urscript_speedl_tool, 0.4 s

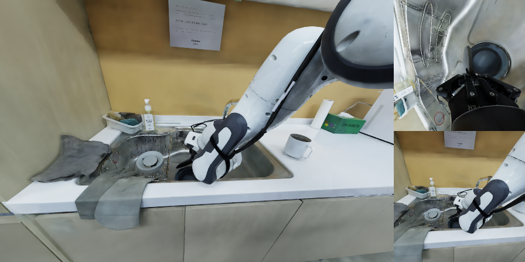R -1 454 547, -28 83 49, 42 56 -71, 10. Camera 662, 3 45 89, 100 -6 0

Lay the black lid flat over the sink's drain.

speedl(in_tool([0.001, 0.001, 0.009, 0.00, 0.00, 0.00]), a=5)
rq_move(255)
